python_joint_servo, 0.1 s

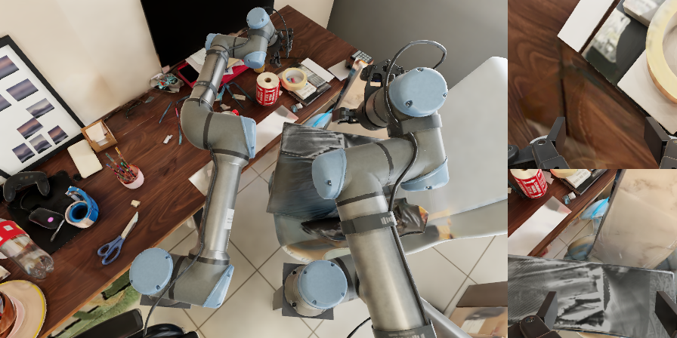R joints -72 -55 -113 -75 81 15, 381 -284 415, 47 -1 -88, 0 -100 1, 87. L joints -97 -163 -21 -62 72 85, 960 -101 87, 35 -35 -87, -92 3 -39, 71. Camera -95 -39 1032, 46 2 -89, 7 -100 2
right.servo_j([-1.257, -0.959, -1.973, -1.318, 1.416, 0.261])
right.gripper.move(0.087)
left.servo_j([-1.687, -2.836, -0.364, -1.086, 1.258, 1.482])
left.gripper.move(0.071)

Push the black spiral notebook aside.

left.servo_j([-1.686, -2.845, -0.388, -1.041, 1.254, 1.471])
left.gripper.move(0.030)
